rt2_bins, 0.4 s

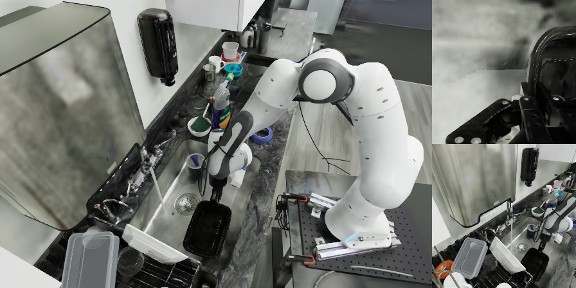R 491 -44 -73, -2 40 -92, 13 91 40, 13. Camera 422 471 867, 9 -68 -73, -99 -14 0

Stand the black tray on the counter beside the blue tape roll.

0 140 92 178 124 127 114 255
